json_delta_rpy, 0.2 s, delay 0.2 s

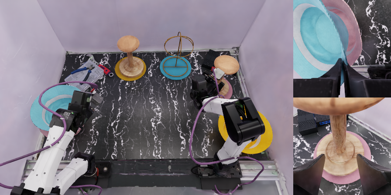R 418 -326 115, 67 -71 -20, -73 -68 0, 64. L 186 345 186, 51 29 -81, -42 -73 -53, 1. Camera -156 16 958, 50 2 -86, 0 -100 -2

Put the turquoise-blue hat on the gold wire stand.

{"left": {"position": {"x": -0.5, "y": 0.1, "z": -0.9}, "rotation": {"roll": 0.0, "pitch": 0.1, "yaw": 0.2}, "grip": 0.00}}
